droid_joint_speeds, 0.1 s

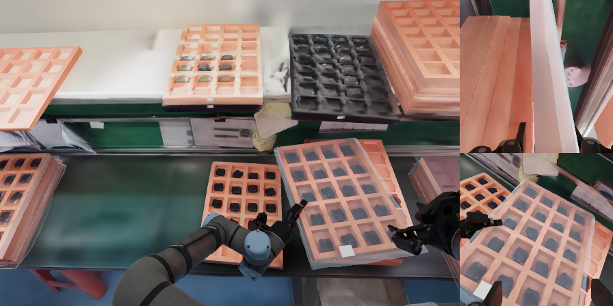R joints -87 -48 -115 -63 98 -34, 347 -381 478, 68 18 -71, 52 -80 30, 88. L joints -119 -110 -111 -139 -79 90, 530 -196 201, 77 -64 0, 0 0 100, 44. Camera -4 1 1138, 64 7 -76, 5 -100 -5

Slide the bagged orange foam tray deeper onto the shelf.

[0.00, 0.00, 0.00, 0.00, 0.00, 0.00, 0.00, -0.01, 0.02, -0.01, 0.00, -0.01, 0.00, 0.96]
